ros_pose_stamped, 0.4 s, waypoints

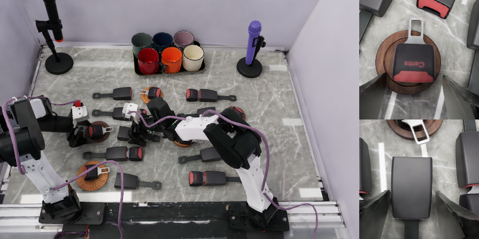R 295 145 27, 7 87 -49, 100 -8 0, 62. L 292 299 32, 24 -81 -53, -95 -31 5, 74. Camera -165 12 963, 49 -4 -87, 2 -100 6
right_pose: {position: {x: 0.2950, y: 0.1451, z: 0.0273}, orientation: {x: -0.635, y: -0.586, z: -0.370, w: 0.340}}
right_gripper: {position: 0.0624}
left_pose: {position: {x: 0.2921, y: 0.2991, z: 0.0325}, orientation: {x: 0.716, y: -0.503, z: 0.379, w: 0.300}}
left_gripper: {position: 0.0736}

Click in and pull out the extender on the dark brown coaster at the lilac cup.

right_gripper: {position: 0.0615}
left_pose: {position: {x: 0.2967, y: 0.2962, z: 0.0358}, orientation: {x: 0.680, y: -0.508, z: 0.423, w: 0.318}}
left_gripper: {position: 0.0738}
